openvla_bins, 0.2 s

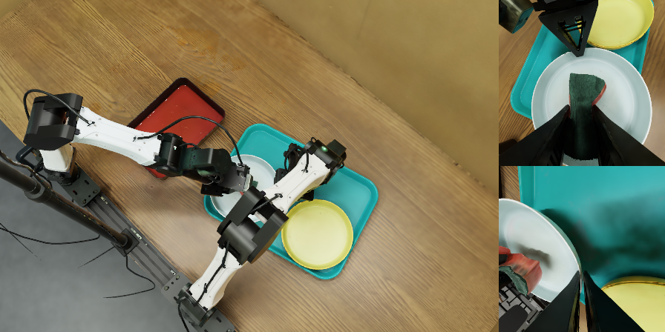R 78 68 1278, -39 27 88, 92 21 34, 3. L -33 43 1254, 60 26 75, -20 96 -17, 32. Camera 1301, 0 -31 -95

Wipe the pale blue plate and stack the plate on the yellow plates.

128 128 128 128 127 128 0 128 128 129 128 128 128 0
